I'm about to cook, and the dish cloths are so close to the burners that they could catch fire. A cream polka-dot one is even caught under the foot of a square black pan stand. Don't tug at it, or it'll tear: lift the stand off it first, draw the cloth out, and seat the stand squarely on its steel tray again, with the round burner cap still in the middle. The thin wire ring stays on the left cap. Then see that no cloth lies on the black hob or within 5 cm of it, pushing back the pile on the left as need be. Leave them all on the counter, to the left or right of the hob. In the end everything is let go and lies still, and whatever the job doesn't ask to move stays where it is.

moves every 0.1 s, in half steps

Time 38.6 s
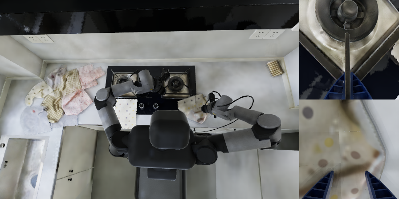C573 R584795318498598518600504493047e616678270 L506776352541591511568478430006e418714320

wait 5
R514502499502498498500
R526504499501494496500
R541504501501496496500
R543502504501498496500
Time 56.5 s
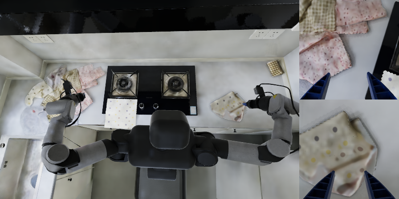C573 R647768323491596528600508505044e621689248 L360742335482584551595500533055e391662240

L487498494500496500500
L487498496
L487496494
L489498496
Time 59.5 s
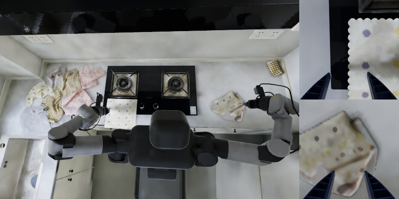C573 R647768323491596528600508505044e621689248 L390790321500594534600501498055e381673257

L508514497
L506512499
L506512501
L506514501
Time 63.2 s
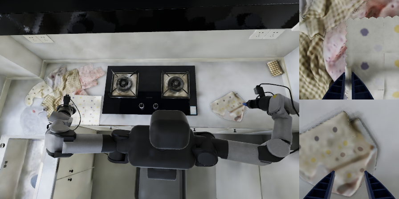C573 R647768323491596528600508505044e621689248 L319778326462578550591542505008e380676260

L433514521
L439512520501500504492
L459510508
L466510504
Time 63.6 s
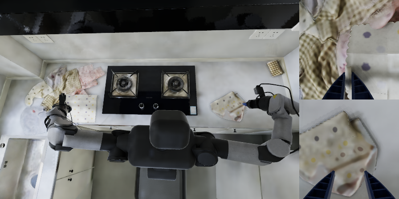C573 R647768323491596528600508505044e621689248 L309780330459576551590544507008e378683266

L467508508498502502492
L469508506
L477506506498500502492
L479504508
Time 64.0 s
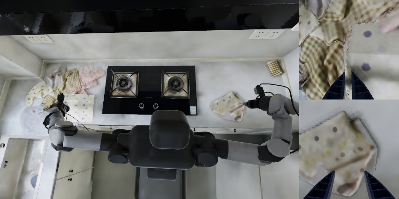C573 R647768323491596528600508505044e621689248 L304782331457574552588547506008e376688266

L481504508e507508548
L484504511e511504561
L485500517497500496492e513502573
L484500521e517502578
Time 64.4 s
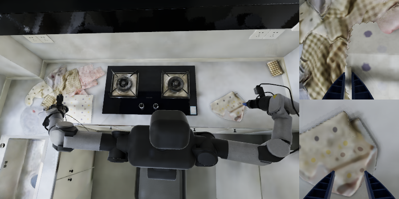C573 R647768323491596528600508505044e621689248 L301783330456573552588547507008e376691265

L484498523e518502584
L486494525e520498584
L490488524e520492578
L494486521e519488570
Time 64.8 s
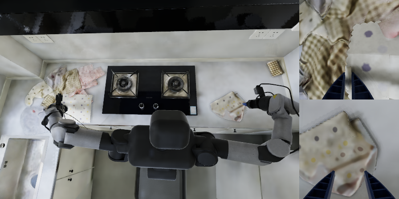C573 R647768323491596528600508505044e621689248 L299783332457574552588547506008e376693269

L498490513e517486560
L501498504e516486554
Le516488554
Le516488554
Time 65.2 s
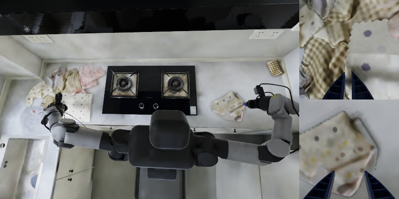C573 R647768323491596528600508505044e621689248 L299783333457573553588547506008e376693269

Le516488554
Le516488554
Le516488554
L500508500502500498492
L500514500
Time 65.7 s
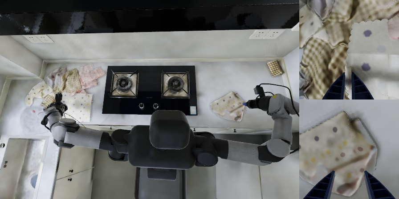C573 R647768323491596528600508505044e621689248 L299783333458573553588546506008e376693270

L500516498502502498492
L500514500
L498514498502500498492
L498514500504500497492
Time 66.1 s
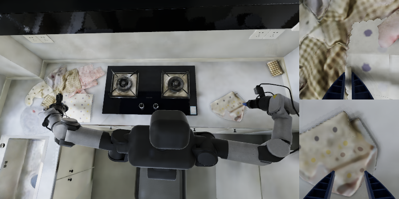C573 R647768323491596528600508505044e621689248 L299786333459573555589545506008e376696271

L498512498
L500506498
hold
hold
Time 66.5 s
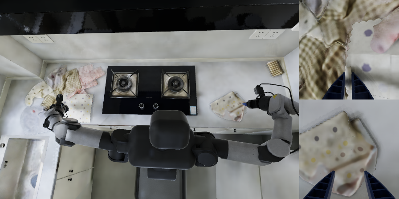C573 R647768323491596528600508505044e621689248 L299787333460573555589545506008e376697271

hold
L500500500500500498526
L500500500500500498526
L498500500500502500520
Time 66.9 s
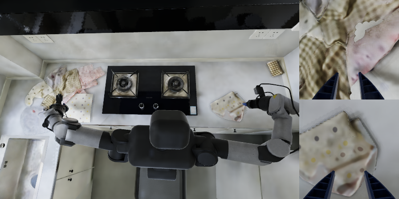C573 R647768323491596528600508505044e621689248 L299787333460573555590544506031e376697271

hold
hold
hold
hold
